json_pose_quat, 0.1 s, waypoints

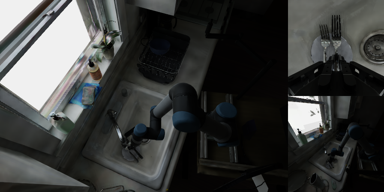R 569 184 -119, 20 20 -96, -68 -68 -28, 10. Camera 450 453 1249, 5 -45 -89, -100 -6 -2
{"arm": {"position": [0.569, 0.184, -0.119], "rotation": [0.130, -0.916, 0.377, -0.053], "gripper": 0.010}}

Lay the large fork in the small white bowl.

{"arm": {"position": [0.569, 0.185, -0.123], "rotation": [0.128, -0.915, 0.378, -0.052], "gripper": 0.000}}
